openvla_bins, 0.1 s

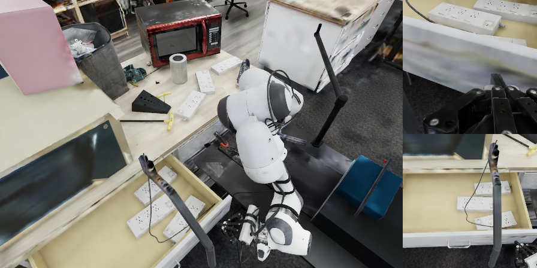R 77 376 982, -82 4 58, 38 -71 59, 0. Camera 921, 0 -65 -76

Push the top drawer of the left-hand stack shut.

126 127 130 129 127 129 1
